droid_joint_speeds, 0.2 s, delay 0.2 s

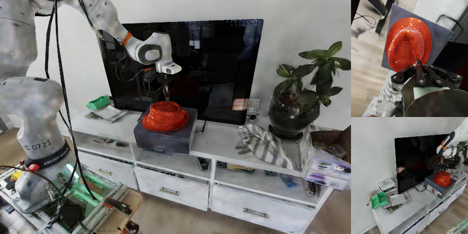R joints 24 23 -38 -122 23 140 24, 556 -135 240, 0 -1 -100, 80 60 0, 3. Camera -167 -636 695, 71 45 -54, 50 -86 -6

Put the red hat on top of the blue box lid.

[0.00, 0.01, 0.00, 0.01, 0.00, -0.01, 0.00, 0.52]
